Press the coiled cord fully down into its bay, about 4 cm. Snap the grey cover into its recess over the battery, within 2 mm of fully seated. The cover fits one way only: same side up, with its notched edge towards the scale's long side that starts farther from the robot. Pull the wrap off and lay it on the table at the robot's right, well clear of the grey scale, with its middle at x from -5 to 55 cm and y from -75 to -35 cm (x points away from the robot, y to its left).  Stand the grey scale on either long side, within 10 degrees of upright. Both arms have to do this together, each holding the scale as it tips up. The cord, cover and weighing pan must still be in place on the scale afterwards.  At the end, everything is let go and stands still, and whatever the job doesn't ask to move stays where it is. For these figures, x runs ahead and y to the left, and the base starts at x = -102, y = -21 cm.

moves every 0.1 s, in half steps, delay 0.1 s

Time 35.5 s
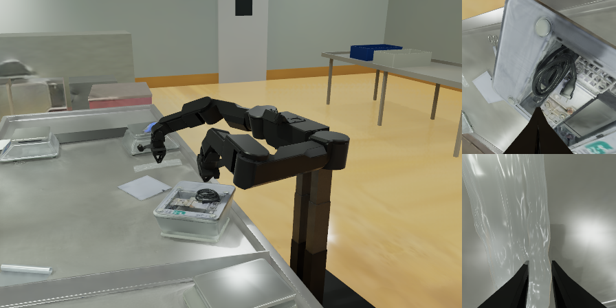C520 R404703780494598517466483592045e469618750 L475661624483588545522548415000e516606539

R499502497500498500510 L517566514502496492500
L518564513502498492500
L516558509503500495500
R501494498 L513554505
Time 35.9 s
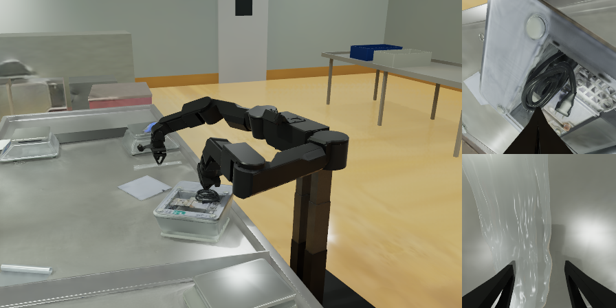C520 R404703780494598517466482592054e469618750 L476672625484588545526547416000e514612540

R501490498 L511552504
R498476496 L512554502
R496460495 L512556502
R494446494495500504500 L512550502
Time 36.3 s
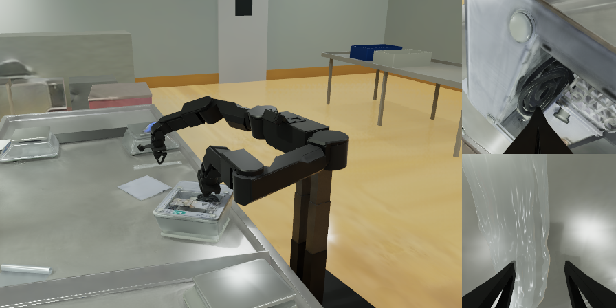C520 R404700781496598519465481592054e471616751 L476679626483588545525548416000e514617540

R495444493495500504500 L513544501501500494500
R492450491494500506500 L513536501
R493456489495498504500 L513530501
R493472492 L512518502
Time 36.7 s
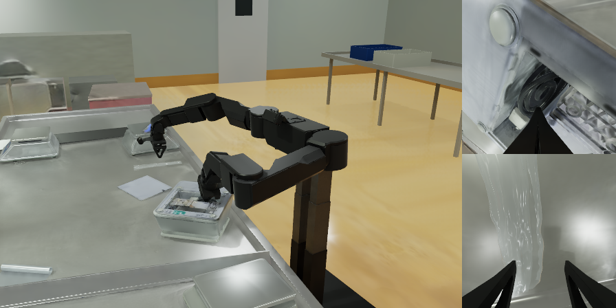C520 R404691781497598519466481592054e474614754 L476682626484588545525548416000e514619540

R493486492495500504500 L512512500
R497494494 L513490501
R497494494 L511468501
R497494494 L506448501
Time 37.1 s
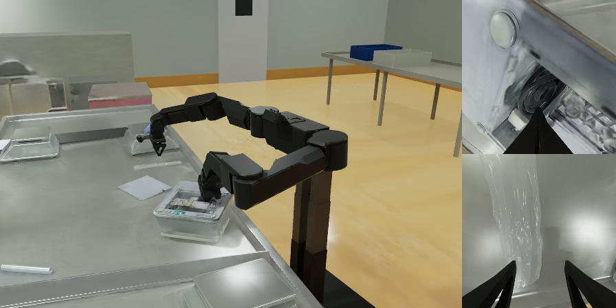C520 R404690781496598518466482592054e475613754 L477681625486589544528546416000e514618540

R497494494 L500434504
R498494495 L502442505
R498498496 L503458506
L508466507
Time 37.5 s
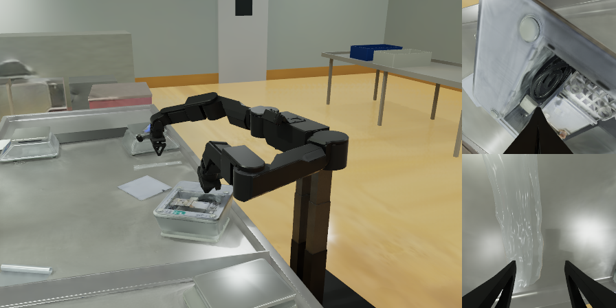C520 R404689780495598517466483592054e475613755 L476671625485589544527546416000e514612540

L508470507
L506474506
L506478506
L506478506
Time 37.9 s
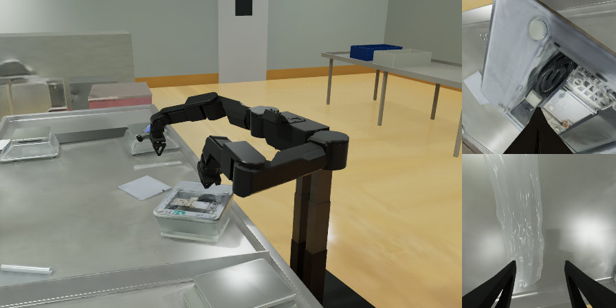C520 R404689780495598517466483592054e475613755 L476667625485588544527547416000e515610540

L506478506
L505478507
L506482506
L503488506
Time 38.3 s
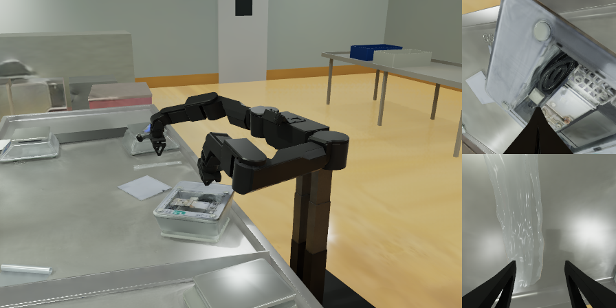C520 R404689780495598517466483592054e475613755 L477665625485588544527547416000e515608540

L504492505
L506494506
L506494506
L504494505
L503496502
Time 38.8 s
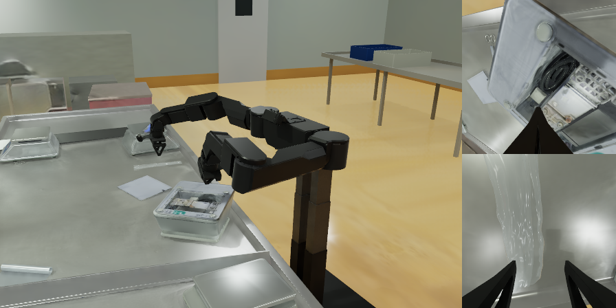C520 R404689780495598517466483592054e475613755 L477664625485588545527547416000e515608540

L503498502
hold
hold
hold
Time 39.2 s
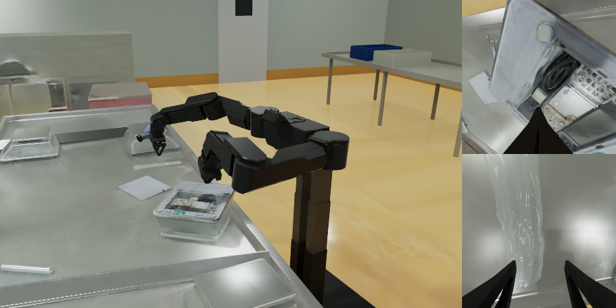C520 R404689780495598517466483592054e476613755 L477663626485588545526547416000e515607540

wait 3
R505500496502492505506 L498492495497504505540
R507500488502482513506 L499484490497510510540
R516500472502472517500 L494474483493516517531
R518500464501468519500 L496474475490518517511
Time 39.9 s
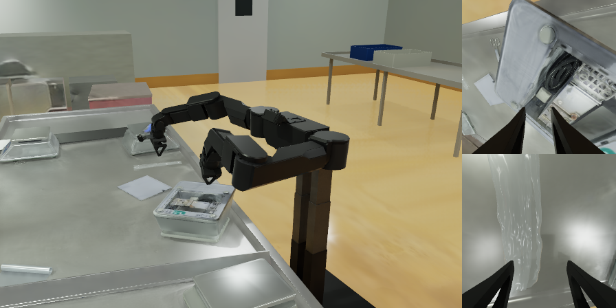C520 R404689780486597519459476588059e481612759 L477660627485588546516548414038e516603539

R517500450500462521500 L495474465489516519500
R513500450503462520500 L496474463491516520500
R515500449501462519500 L497472464491518520500
R515498453503464520500 L497472464489518519500
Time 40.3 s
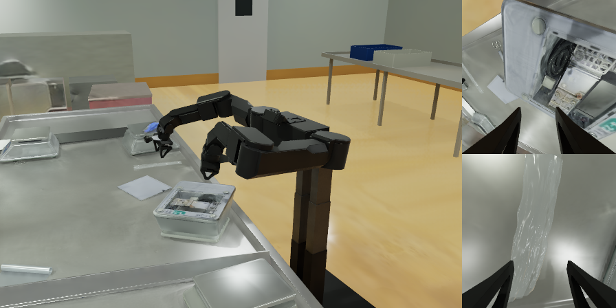C520 R407690774468593517443467576059e492612766 L477653624479587544496544410039e521595538

R518498455502466522500 L496472463488518521500
R518498455502464522500 L496472463491518520500
R518498455503464520500 L497472464491518520500
R518500455503464520500 L494470462489516519500
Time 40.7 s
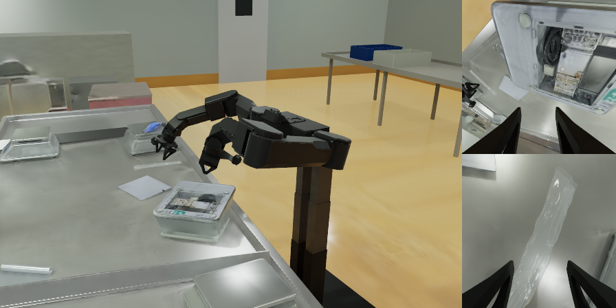C520 R409689768451587510433456560059e500612770 L476646620473586543475537411039e527587536

R520500456503464520500 L496470466489518519500
R525504459504466518500 L493468464491518520500
R527506460504466518500e529490510 L496470463492516518500
R528508458504466518500e524488507 L492470461491516520500
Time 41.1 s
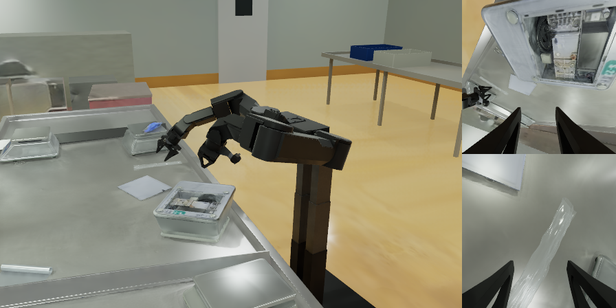C520 R410688762436576498430442543059e506612772 L476639617468584543456527415039e533582533

R531512462507466516500 L495470465491516520500
R529508461505466516500 L493470464492516518500
R534516464506466515500 L493468464491516520500
R533516466506466515500 L488468461493514521500
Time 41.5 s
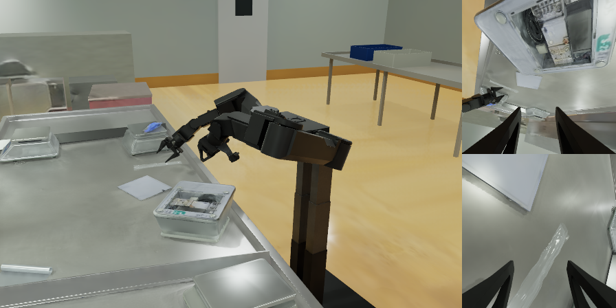C520 R412687755426566484432430523059e510611773 L477632614464582544438514423039e539580531

R533516466506468515500 L488466461493514521500
R533514466507468516500 L483464458494514519500
R536516465506466515500 L483460458493514521500
R535516467506468515500e490484494 L478458458494512522500
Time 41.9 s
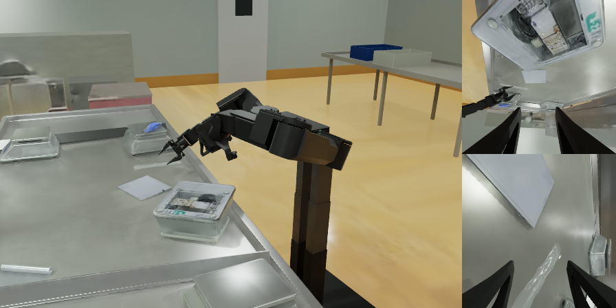C520 R415687749423555469441420505059e511611773 L477627610461580546425501434039e545580528

R532516468506468515500e482482492 L482456460494514522500
R535522462509464512500 L481454461494512522500
R524512458507466516500 L482452460496512523500
R524516458506466515500 L482452460495514525500e527514481
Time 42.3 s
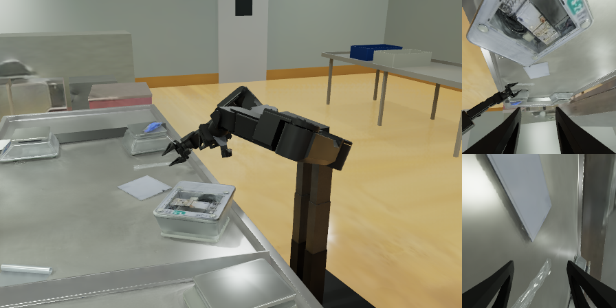C520 R420687744423546455454412490059e508609772 L477620607458576549416487448039e549580525

R521514459506466515500e452494484 L481454457496512523500
R518516469507466516500e441492478 L482458460497514521500
R514530471510470510500 L482466460496512519500
R508530474507476511500 L482466460497510517500
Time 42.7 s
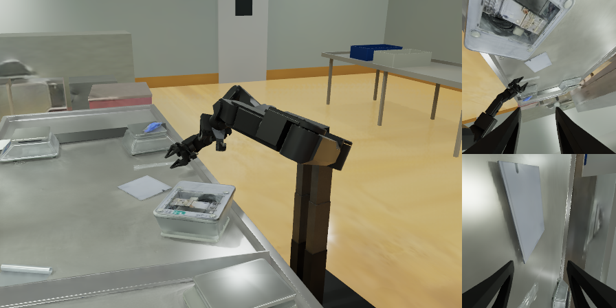C520 R422687737429536439470407479059e501609769 L477612604455572552412471463039e552581524

R500540475505484503500 L482470462497508517500
R491546474505492498500e434514470 L481476464499504513500
R491530479e446508474 L486486469501500507500
R495530481503496495500 L485494473502494504500
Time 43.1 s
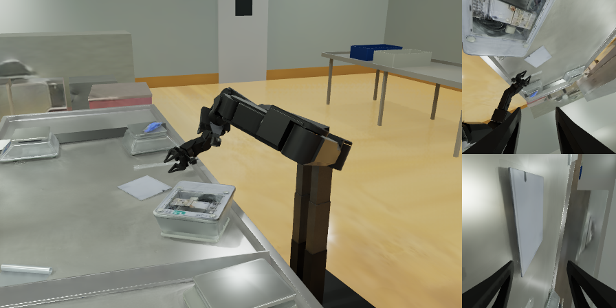C520 R421693732434536435474407474059e492612766 L476607602453570555412463472039e553581523

R487514486 L486500476502494501500
R485514482 L488502477502494501500
R489514480 L488502477503494499500
R494510487 L490504478502494501500
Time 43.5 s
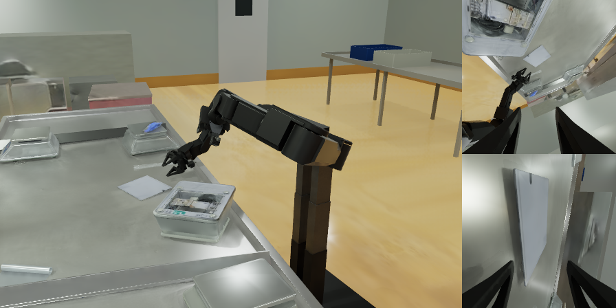C520 R419695730433536435474407474059e488613764 L475606601452569554412462471039e554581523

R494510490 L491504483503494499500
R493510489 L496504491
R489512482
R491510483
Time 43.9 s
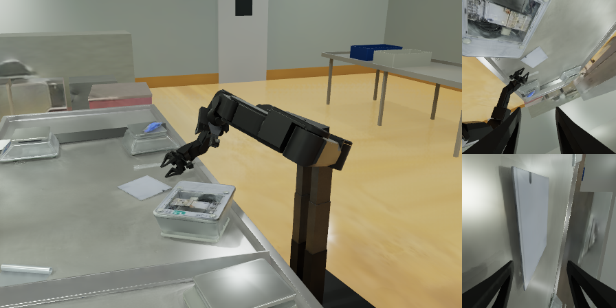C520 R417696729433536435474407474059e486614763 L474607599451569554413462469039e554582522

R494506490
R497504494
R498504495
R498504495
R498504495
R498504495
R500504496
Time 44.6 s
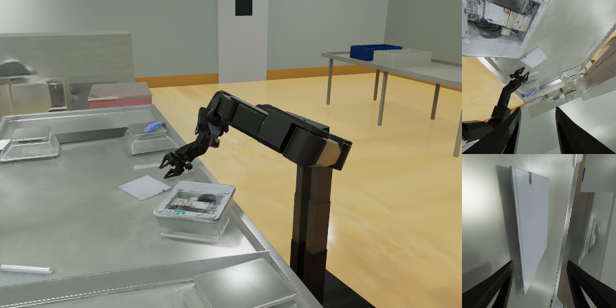C520 R416696728433536435474407474059e485614762 L474607599451569554413462469039e554582522

R501504498
R503504499
hold
hold
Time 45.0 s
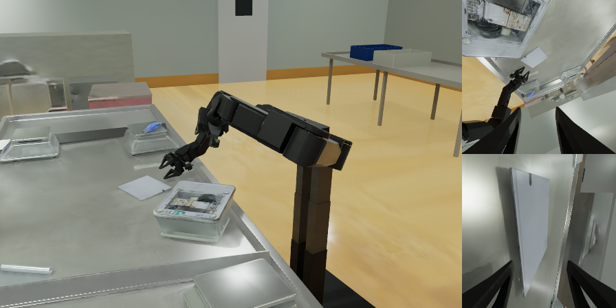C520 R416697727434536435474407474059e484615762 L474607599451569554413462469039e554582522

R496504495
R492508491
R488512484
R488512484
R487512486
R486510488
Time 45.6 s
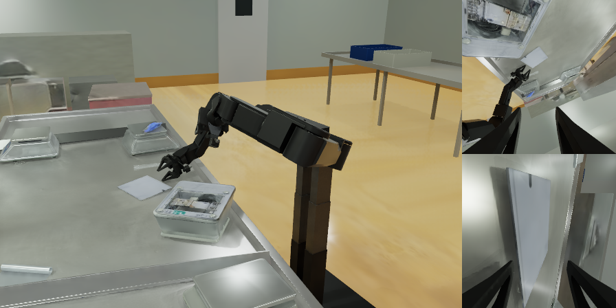C520 R414698724434536434474407474059e482616760 L474607599451569554413462469039e554582522

R486510488
R486508488
R486506488
R485504487
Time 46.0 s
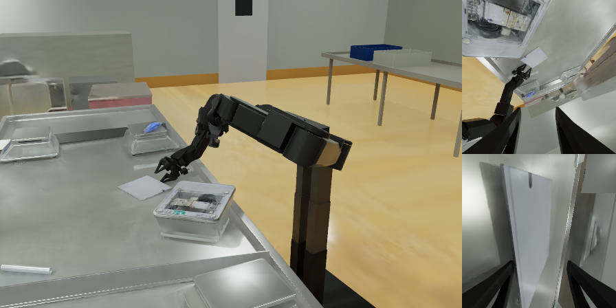C520 R411700721434537435474407474059e479618758 L474607599451569554413462469039e554582522

R484502488
R484500488
R489500491
R493500492
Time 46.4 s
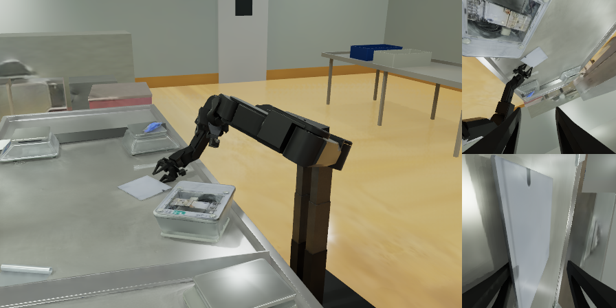C520 R409701720434537435474407474059e478619758 L474607599451569554413462469039e554582522

R497488494499500502495
R497476494499500502495
R498466495499500502481
R499456493496498502484
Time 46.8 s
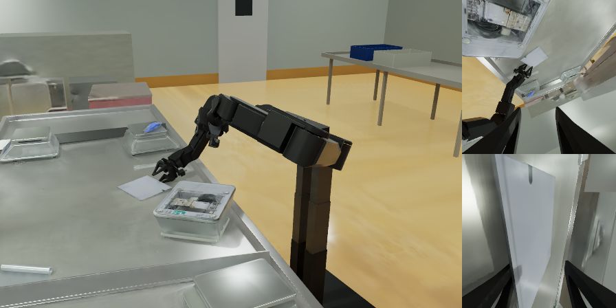C520 R409701720434539436472408473047e479618758 L474607599451569554413462469039e554582522

R502458501495500504474
R501464498497500505484
R503470495498498503480
R501468494496500502490
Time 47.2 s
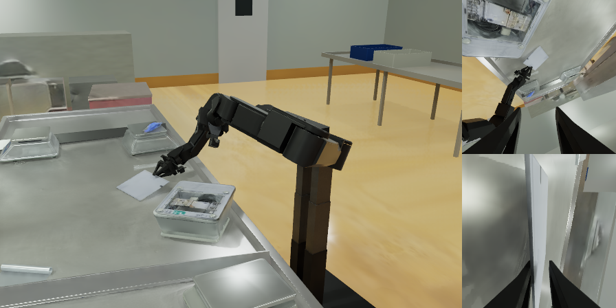C520 R408697720434538435473408473014e481616760 L474607599451569554413462469039e554582522

R501474498498500503486
R504480498497498505494
R504486498
R504490500
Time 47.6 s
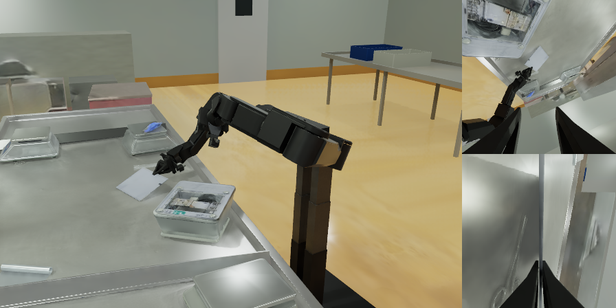C520 R408694719433537435474407474004e482615760 L474607599451569554413462469039e554582522

R504492500
R504492500
R503494502
R502496501
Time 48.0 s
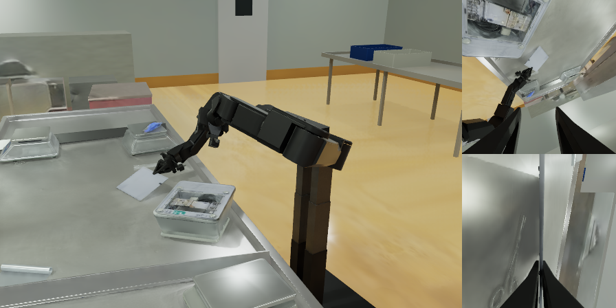C520 R408694719433537435474407474004e483615761 L474607599451569554413462469039e554582522

hold
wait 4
R500476500
R500452500
R496418500
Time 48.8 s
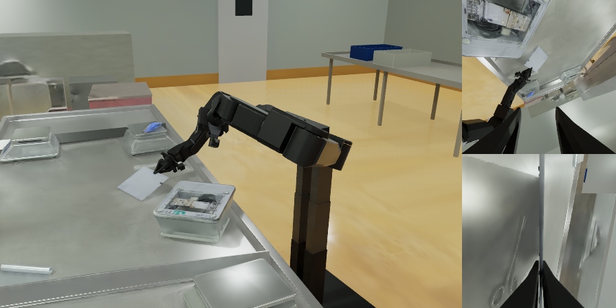C520 R409691720434539435472408473004e487613763 L474607599451569554413462469039e554582522

R494404494
R497400485500496509497
R503404479502490513497
R508418470506484515497
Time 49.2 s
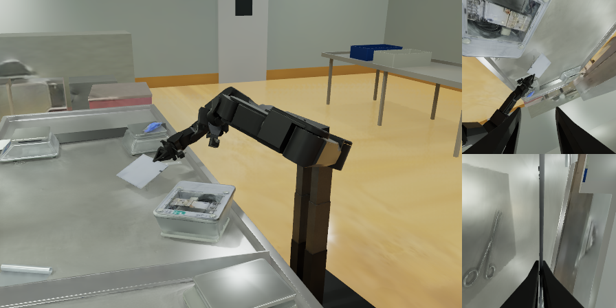C520 R409675719435538434476408470004e498609768 L474607599451569554413462469039e554582522

R510430466510480519497e524482507
R513440461513478521497e514484503
R519458462519476520497
R521462463517474519497
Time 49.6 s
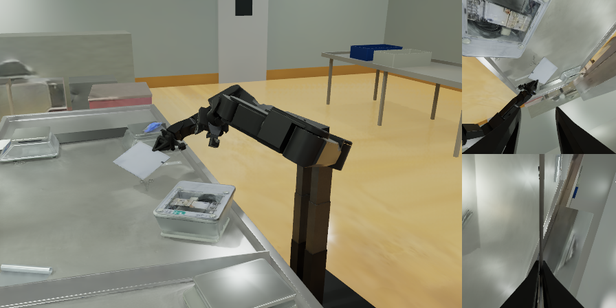C520 R412662712440536428496409458004e503606770 L474607599451569554413462469039e554582522

R519456462516474521497
R516452463517476523497
R517448461517476523497
R516444461515476522497
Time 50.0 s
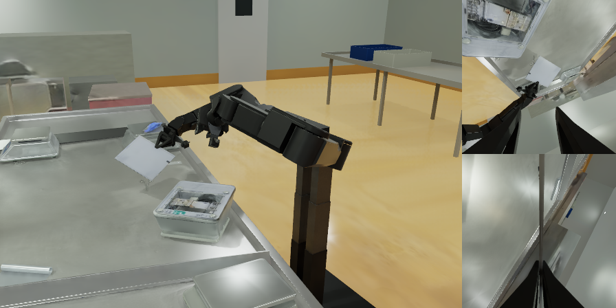C520 R416655705449539423517417446004e505606771 L474607599451569554413462469039e554582522

R516444461514474524497
R516446461516474525497
R514446460516474525497
R514444455514474524497
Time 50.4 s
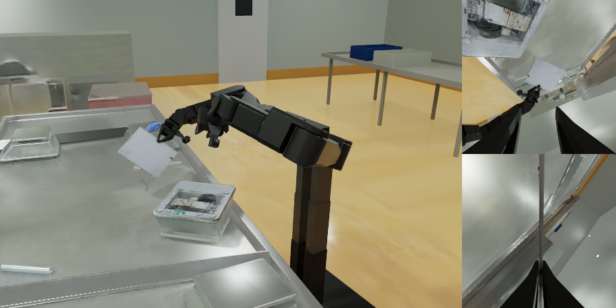C520 R420646699457542420540430441004e507606771 L474607599451569554413462469039e554582522

R515444453514474524497
R516446447515472522497
R515446444514470524497
R515450444516470525497
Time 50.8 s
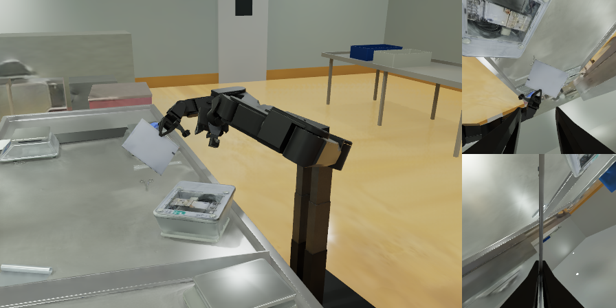C520 R423637693465547419561445442004e506608771 L474607599451569554413462469039e554582522

R516456443514472524497
R523462435514470524497
R526472430517470523497
R530480423515470522497
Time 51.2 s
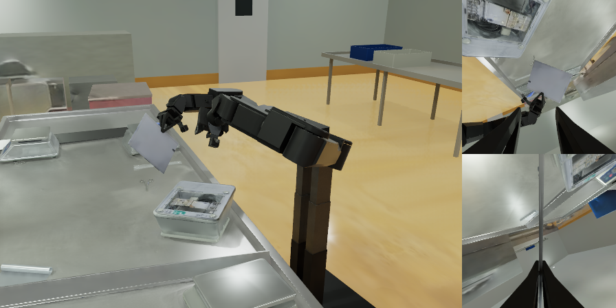C520 R427631684472554421578464448004e501610770 L474607599451569554413462469039e554582522

R536486417515470522497
R538490416515468522497
R538488416515468522497
R537488418515470522497
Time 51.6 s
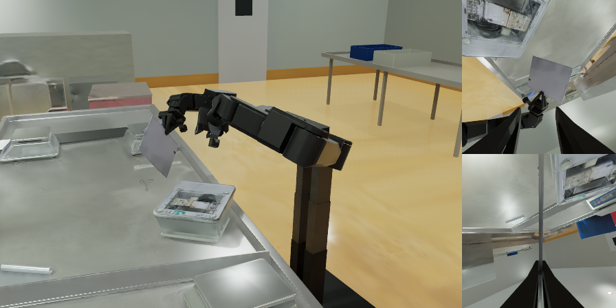C520 R433630670478561424591483461004e493611766 L474607599451569554413462469039e554582522

R540488417515468522497
R539490419515468522497
R537490418515470522497
R539490419517470523497e425522446
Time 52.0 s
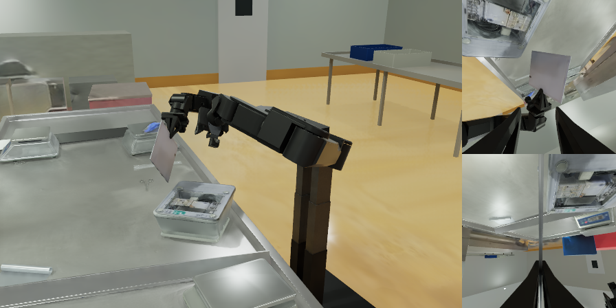C520 R440630657483568429598502478004e481613759 L474607599451569554413462469039e554582522

R542488418514468524497e422522439
R543498416512468519497
R542506422520470518497
R541496420516468521497
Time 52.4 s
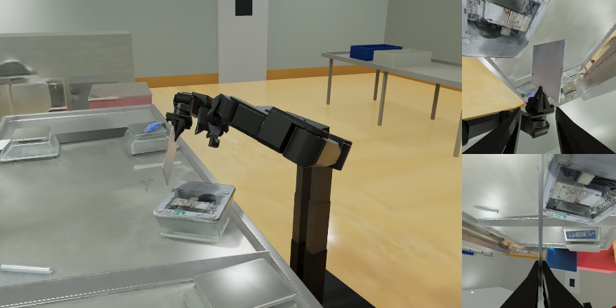C520 R446629644484575436598520498004e469615749 L474607599451569554413462469039e554582522

R538492425514470520497
R526498450510480510497
R522498457507484508497
R517498462507486511497e477472459
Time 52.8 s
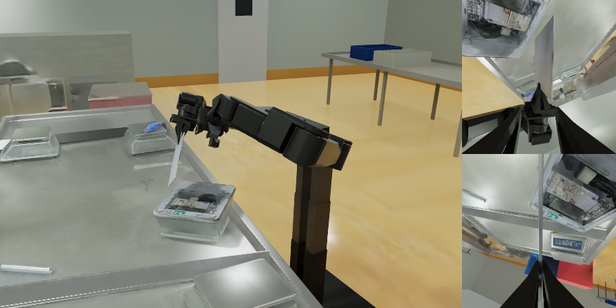C520 R451628634484579440594530514004e459613737 L474607599451569554413462469039e554582522

R523498456507484508497e476466457
R518496464507488508497
R509500475504492505497
R510502478503494502497
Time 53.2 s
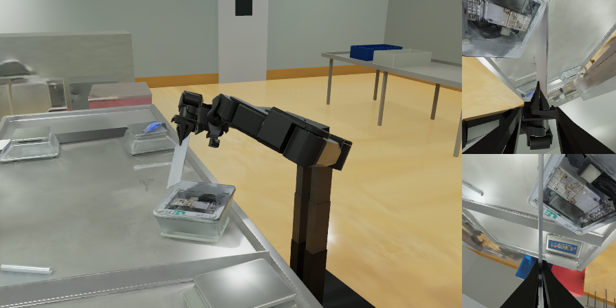C520 R454627629484580442591534523004e457609732 L474607599451569554413462469039e554582522

R507500479503494502497e495474481
R509498475502492504497e494468478
R507496476504494505497
R508500474502494504497
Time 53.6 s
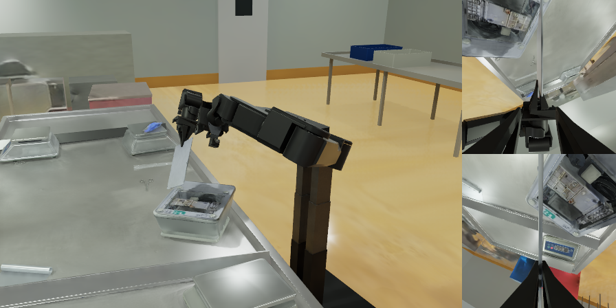C520 R455627627484581444589536527004e456605730 L474607599451569554413462469039e554582522

R509500475503494502497
R504498484e497480485
R502498488e500482491
R498498492
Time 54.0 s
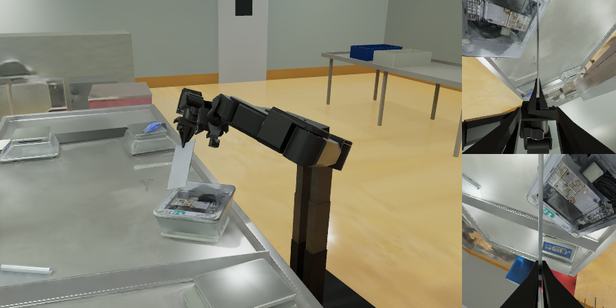C520 R456628625483582446587538530004e455603727 L474607599451569554413462469039e554582522

R499500493
R498498492
R498498492
R498498492
R499500493
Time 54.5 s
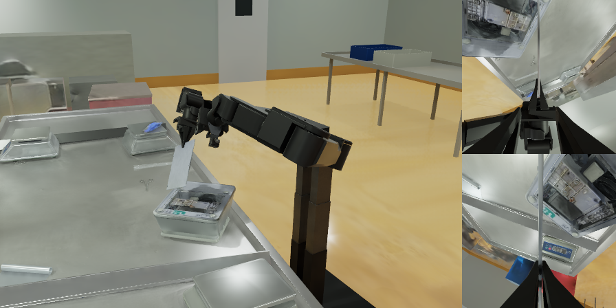C520 R456627624484582445588538530004e455603727 L474607599451569554413462469039e554582522

hold
hold
hold
hold
L491512511500502500489
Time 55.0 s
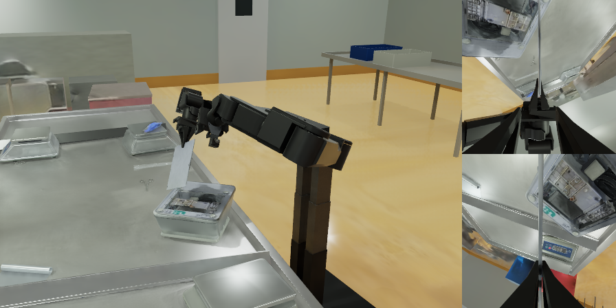C520 R456627624484582445588537530004e455602727 L474607599451569554413462469039e554583522

L482522520502502501489
L475532527502502501493
L479532537
L485528538499506497500
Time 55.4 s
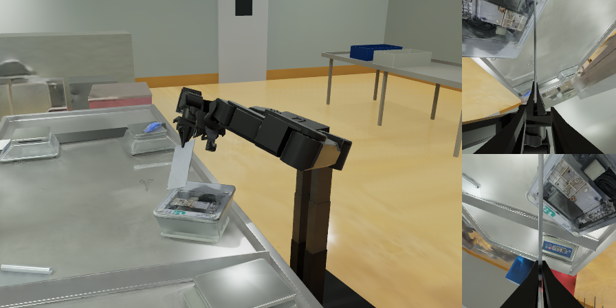C520 R456627624484582445588537530004e455602727 L470611600450567555414462467028e551584522

L490522529
L489520524
L490518522500504500500
L490518522
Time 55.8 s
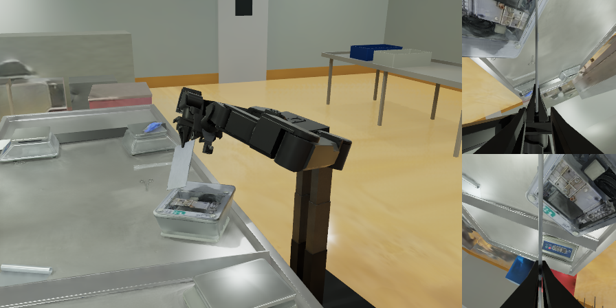C520 R456627624484582445588537530004e455602727 L468613603451566556413462468028e547586523

L491520520
L490518522
L493516521
L495512518
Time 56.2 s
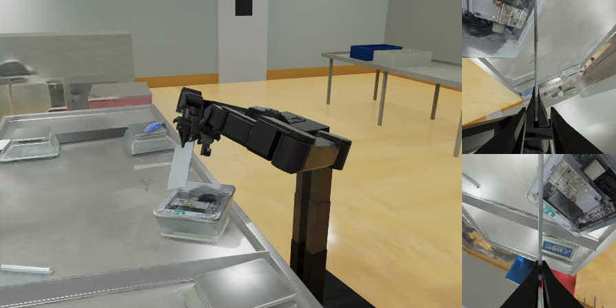C520 R456627624484582445588537530004e455602727 L467615605451566557413463468028e545587524

L497508514
L498508512
L498508512
L498508512
L498506512
L499504511
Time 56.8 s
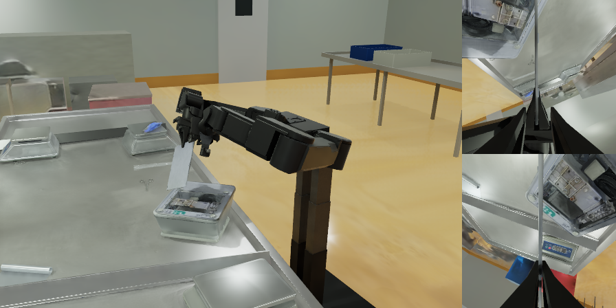C520 R456627624484582445588537530004e455602727 L467616606451567557413463469028e544587524

L498502503
hold
hold
hold
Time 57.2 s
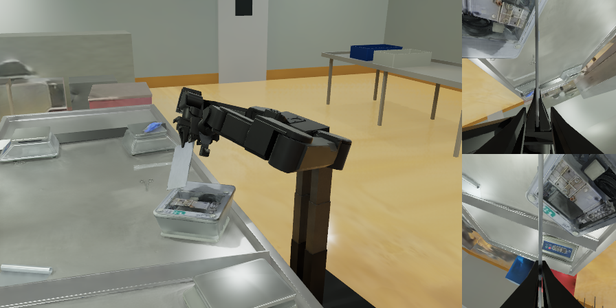C520 R456627624484582445588537530004e455602727 L466616606452567557413463469028e544587525

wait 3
L500500500500500500472
L500500500502500501472
L500500500500500500486
hold
